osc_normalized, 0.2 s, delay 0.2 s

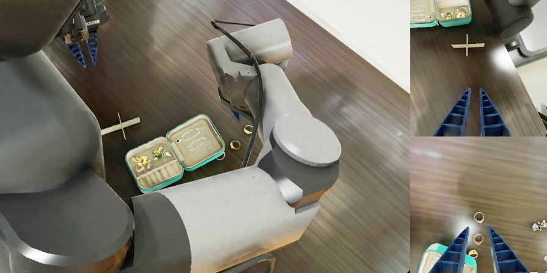R 407 -25 51, 14 4 -99, 27 -96 0, 30. L 224 269 104, -18 -47 -86, -94 34 0, 15. Camera 32 -357 955, 28 35 -89, 78 -62 0

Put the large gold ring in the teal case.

[0.003, 0.005, -0.020, 0.004, 0.004, -0.007, 0.40, 0.000, 0.000, 0.000, 0.000, 0.000, 0.000, 0.69]
